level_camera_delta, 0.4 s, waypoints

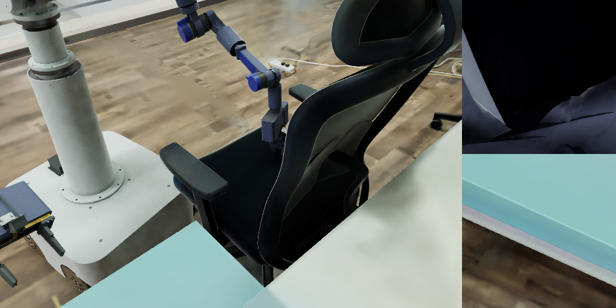R -331 540 355, 73 40 -56, -48 -28 -83, 82. L 173 847 1070, 10 99 -5, -46 1 -89, 43. Camera 1353, 0 64 77, 100 0 0

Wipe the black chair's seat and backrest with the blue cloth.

R500501500500500500500 L514502483499499500486
